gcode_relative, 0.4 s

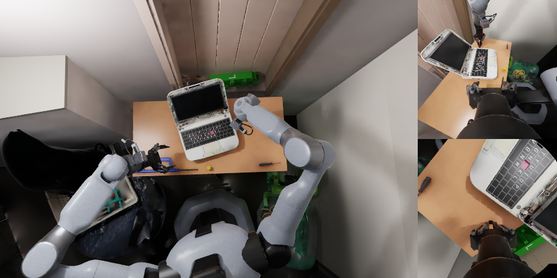R 518 -343 12, 10 -14 -98, 81 59 0, 14. L 425 52 126, -1 -65 -76, -100 -4 4, 87. Camera 284 -81 1363, 13 -4 -99, -31 -95 0

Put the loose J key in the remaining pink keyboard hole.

T1 G91 G1 X-2.3 Y15.4 Z37.2 A0.0 B0.1 C16.3 S0.0
T2 G91 G1 X0.0 Y0.0 Z0.0 A0.0 B0.0 C0.0 S86.2
